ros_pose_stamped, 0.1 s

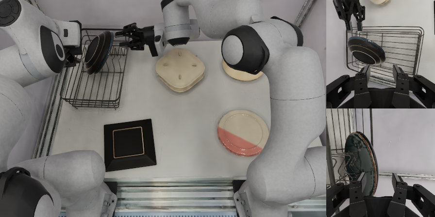R 618 212 193, 2 99 -16, 3 16 99, 48. L 423 323 336, 44 -7 -89, -90 -1 -44, 42. Camera -154 5 973, 48 3 -87, -1 -100 -4
right_pose: {position: {x: 0.6180, y: 0.2125, z: 0.1932}, orientation: {x: -0.017, y: -0.762, z: -0.647, w: 0.003}}
right_gripper: {position: 0.0482}
left_pose: {position: {x: 0.4231, y: 0.3227, z: 0.3359}, orientation: {x: -0.685, y: 0.691, z: -0.186, w: 0.137}}
left_gripper: {position: 0.0420}

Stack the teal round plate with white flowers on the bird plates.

right_pose: {position: {x: 0.6273, y: 0.2423, z: 0.1832}, orientation: {x: -0.017, y: -0.754, z: -0.657, w: -0.010}}
right_gripper: {position: 0.0483}
left_gripper: {position: 0.0417}
